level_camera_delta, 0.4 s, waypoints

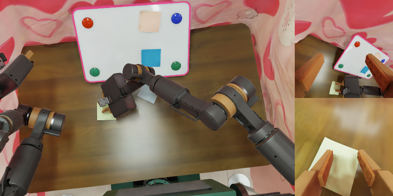R -174 1092 159, -63 72 -27, -40 -1 91, 31. L -351 760 244, 11 65 75, 82 -49 30, 53. Camera 1132, 0 98 17, 100 0 0

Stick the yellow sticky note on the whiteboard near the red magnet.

R501505496500500500496 L500500500500500500499
